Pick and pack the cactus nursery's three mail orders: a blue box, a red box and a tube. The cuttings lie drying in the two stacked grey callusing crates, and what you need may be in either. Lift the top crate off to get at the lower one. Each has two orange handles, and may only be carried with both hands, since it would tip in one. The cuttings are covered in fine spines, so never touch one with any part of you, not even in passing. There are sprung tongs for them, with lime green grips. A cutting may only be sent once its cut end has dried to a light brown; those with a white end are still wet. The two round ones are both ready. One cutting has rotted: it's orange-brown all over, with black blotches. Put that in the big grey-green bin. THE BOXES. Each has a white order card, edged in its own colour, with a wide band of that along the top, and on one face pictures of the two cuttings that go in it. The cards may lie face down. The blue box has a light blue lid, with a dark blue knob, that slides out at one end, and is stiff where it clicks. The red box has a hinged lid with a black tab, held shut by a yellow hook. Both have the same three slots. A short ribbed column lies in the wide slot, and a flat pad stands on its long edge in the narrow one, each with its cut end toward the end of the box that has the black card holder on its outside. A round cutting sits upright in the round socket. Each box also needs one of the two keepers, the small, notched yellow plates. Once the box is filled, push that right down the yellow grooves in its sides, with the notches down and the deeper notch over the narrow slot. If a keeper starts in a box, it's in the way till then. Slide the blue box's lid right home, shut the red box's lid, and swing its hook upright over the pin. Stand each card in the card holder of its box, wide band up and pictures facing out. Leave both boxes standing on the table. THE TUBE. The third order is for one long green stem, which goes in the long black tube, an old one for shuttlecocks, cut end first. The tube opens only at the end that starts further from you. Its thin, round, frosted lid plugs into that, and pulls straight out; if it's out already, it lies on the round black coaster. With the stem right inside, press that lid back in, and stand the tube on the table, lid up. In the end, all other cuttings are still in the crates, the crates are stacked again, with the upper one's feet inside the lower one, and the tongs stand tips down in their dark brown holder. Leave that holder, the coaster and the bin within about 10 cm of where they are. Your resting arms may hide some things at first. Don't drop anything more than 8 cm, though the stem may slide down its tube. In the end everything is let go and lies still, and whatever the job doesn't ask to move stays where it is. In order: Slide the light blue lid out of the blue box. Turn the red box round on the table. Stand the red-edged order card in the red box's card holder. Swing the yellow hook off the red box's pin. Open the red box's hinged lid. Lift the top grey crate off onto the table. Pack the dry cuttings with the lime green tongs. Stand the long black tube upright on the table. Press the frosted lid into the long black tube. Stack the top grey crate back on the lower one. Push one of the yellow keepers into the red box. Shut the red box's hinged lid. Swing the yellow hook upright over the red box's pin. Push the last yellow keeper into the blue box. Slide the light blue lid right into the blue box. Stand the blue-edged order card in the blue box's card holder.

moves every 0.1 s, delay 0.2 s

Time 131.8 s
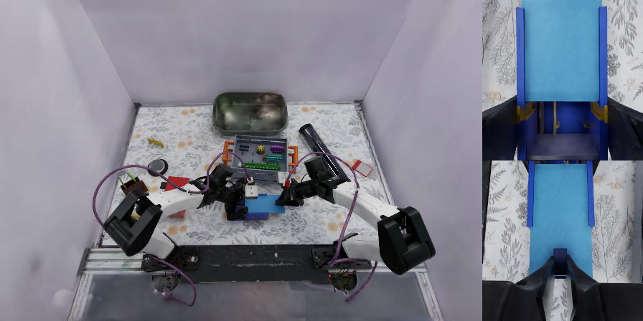C557 R533724347415553497499503600014 L501733348577564502502500400082

R544498499
R544497500501498498490
R542498501501499498490
R540497501502500499490
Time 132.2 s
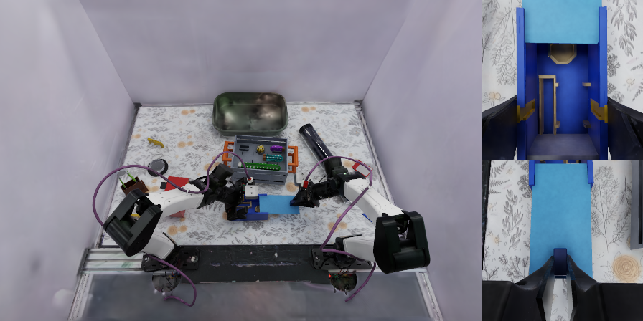C557 R547725347415553499501504600014 L501733348577564502503500400082

R532497501502506498490
R521497496501510500490
R514498495500514500490
R513501494499518501490
